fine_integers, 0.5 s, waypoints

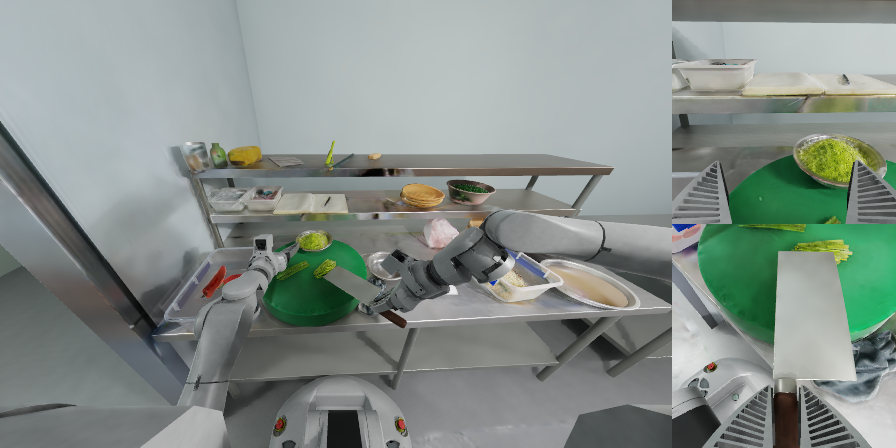R 270 -103 156, 33 38 -87, 76 -65 1, 23. L 493 236 215, 96 1 -27, 1 -100 2, 119. Base. Camera -116 28 664, 87 -1 -50, 0 -100 1
26964,-10326,15589,-25849,-11931,-6947,2338,49272,23604,21484,24965,319,18970,11900,0,0,0

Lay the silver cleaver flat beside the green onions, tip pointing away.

26340,-8292,13600,-28653,-6163,-6817,0,49301,23691,21421,25026,334,18953,11903,-44,-2,-2
